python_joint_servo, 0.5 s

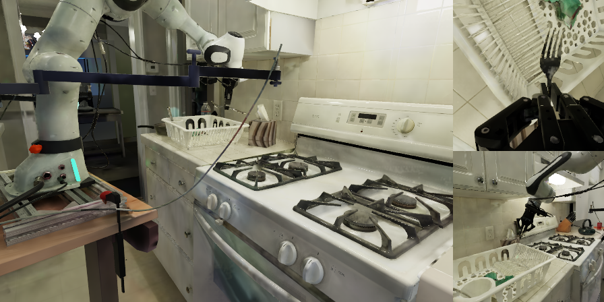R joints 0 28 -11 -94 38 129 16, 727 -46 205, 26 37 -89, 68 58 44, 7. Camera -278 -930 323, 73 64 -25, 66 -75 1
arm.servo_j([-0.003, 0.492, -0.197, -1.649, 0.659, 2.255, 0.287])
arm.gripper.move(0.007)

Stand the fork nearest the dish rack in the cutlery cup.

arm.servo_j([0.018, 0.452, -0.060, -1.684, 0.941, 2.094, 0.643])
arm.gripper.move(0.000)
